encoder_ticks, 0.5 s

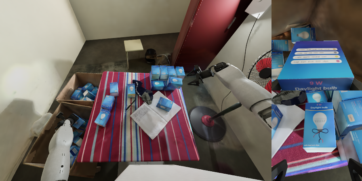R joints -45 -46 50 52 -20 4 72, 690 -366 179, 14 70 -70, 98 -20 0, 88. L joints -13 21 18 -78 61 31 -29, 430 599 -47, 45 31 -84, 77 -60 19, 66. Torso joints -161. Base. Head 0 57. Camera 160 62 830, 54 0 -84, 0 -100 0
1538,1521,2620,2638,1821,2091,2872,88,1904,2283,2258,1161,2744,2406,1722,66,-161,0,0,2048,2048,2698

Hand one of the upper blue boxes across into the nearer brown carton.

1533,1532,2624,2622,1827,2097,2874,89,1921,2285,2252,1198,2742,2403,1732,63,-161,0,0,2048,2048,2698
